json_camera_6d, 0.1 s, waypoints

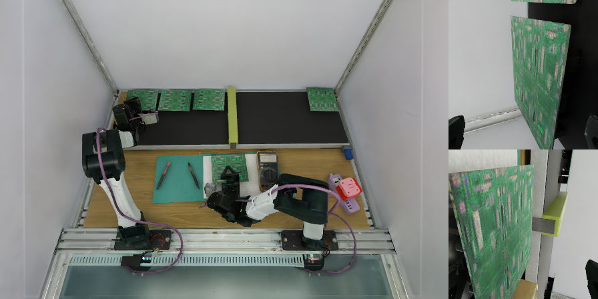R 18 109 965, -8 -64 76, -4 -76 -64, 88. L -385 -186 1091, -3 -63 77, 2 77 63, 86. Camera 950, 0 -51 -86
{"right": {"position": [0.018, 0.109, 0.965], "rotation": [-0.996, 0.084, -0.032, -0.044, -0.764, -0.644], "gripper": 0.088}, "left": {"position": [-0.385, -0.186, 1.091], "rotation": [0.999, -0.034, 0.011, 0.020, 0.775, 0.632], "gripper": 0.086}}

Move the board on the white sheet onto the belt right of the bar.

{"right": {"position": [0.018, 0.110, 0.965], "rotation": [-0.996, 0.082, -0.034, -0.041, -0.764, -0.643], "gripper": 0.046}, "left": {"position": [-0.385, -0.186, 1.090], "rotation": [0.999, -0.029, 0.019, 0.010, 0.766, 0.643], "gripper": 0.086}}
